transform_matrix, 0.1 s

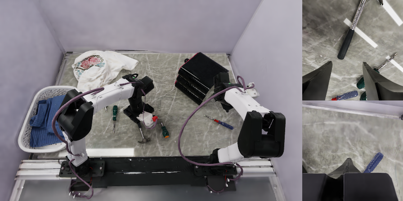R 276 -425 109, 12 -77 -62, -99 -16 1, 0. L 236 58 87, -26 -17 -95, -66 75 5, 56. Camera -123 9 860, 50 -2 -86, -2 -100 2
right matrix: 0.107 -0.987 0.120 0.276 -0.612 -0.160 -0.775 -0.425 0.784 0.009 -0.621 0.109; gripper: 0.000
left matrix: -0.710 -0.655 -0.258 0.236 -0.636 0.754 -0.165 0.058 0.303 0.047 -0.952 0.087; gripper: 0.056

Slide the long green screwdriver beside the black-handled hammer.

right matrix: 0.183 -0.950 0.255 0.295 -0.511 -0.313 -0.801 -0.431 0.840 0.016 -0.542 0.109
left matrix: -0.635 -0.756 -0.158 0.263 -0.735 0.654 -0.177 0.101 0.237 0.004 -0.971 0.097; gripper: 0.057
